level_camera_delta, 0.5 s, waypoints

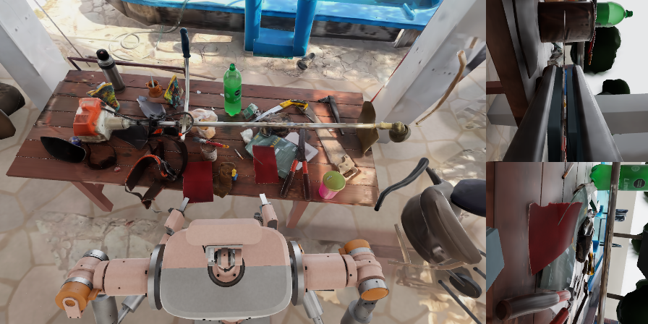R 117 1196 496, -19 32 93, -6 -95 32, 71. L -241 1275 533, 35 -4 94, 2 -100 -5, 1. Camera 1316, 2 86 51, 100 -2 0

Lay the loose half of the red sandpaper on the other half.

R500500500500500500498 L598423486499467496499
